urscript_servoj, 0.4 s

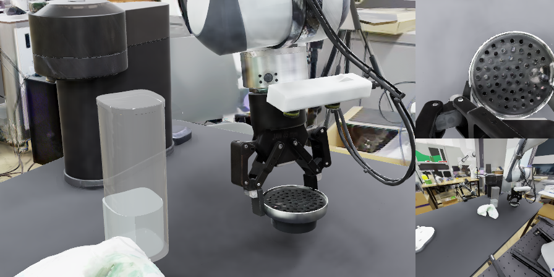R joints -14 25 -16 -129 9 141 -12, 413 -248 51, -20 7 -98, 42 91 -2, 80. Camera 111 330 381, 57 -75 -34, -80 -60 0
servoj([-0.2432, 0.4401, -0.2732, -2.2454, 0.1516, 2.4568, -0.2029])
rq_move(11)

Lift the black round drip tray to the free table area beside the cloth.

servoj([-0.2492, 0.4573, -0.2423, -2.2940, 0.1923, 2.5567, -0.2128])
rq_move(131)
